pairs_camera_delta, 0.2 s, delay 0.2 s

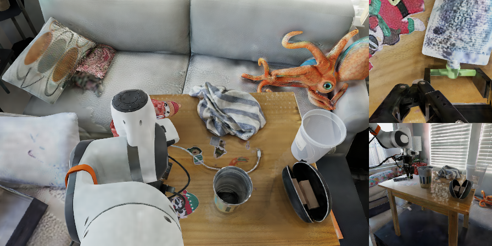R -100 148 844, 1 56 83, -95 -27 19, 60. Camera 800, 1 -54 -84

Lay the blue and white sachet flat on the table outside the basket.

position x=-2 y=-10 z=+4 rotation rx=+1.0 ry=-0.3 rz=+1.4 grip=-40
